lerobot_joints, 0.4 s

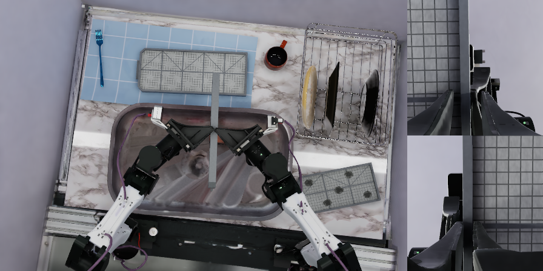R joints 37 83 54 29 -10 89, 335 31 310, 68 73 -1, 0 -1 -100, 7. L joints -25 70 43 27 17 -91, 334 72 311, 77 -64 0, 0 0 100, 22. Camera 148 55 1505, 14 2 -99, 13 -99 0
{"right_j1.pos": 37.3, "right_j2.pos": 83.3, "right_j3.pos": 54.4, "right_j4.pos": 28.8, "right_j5.pos": -9.7, "right_j6.pos": 88.5, "right_grip.pos": 8, "left_j1.pos": -24.7, "left_j2.pos": 69.7, "left_j3.pos": 43.4, "left_j4.pos": 27.0, "left_j5.pos": 16.8, "left_j6.pos": -90.7, "left_grip.pos": 26}

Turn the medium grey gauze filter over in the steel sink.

{"right_j1.pos": 37.2, "right_j2.pos": 83.1, "right_j3.pos": 53.9, "right_j4.pos": 27.5, "right_j5.pos": -11.0, "right_j6.pos": 88.0, "right_grip.pos": 0, "left_j1.pos": -18.8, "left_j2.pos": 66.6, "left_j3.pos": 41.9, "left_j4.pos": 23.5, "left_j5.pos": 24.0, "left_j6.pos": -89.8, "left_grip.pos": 28}
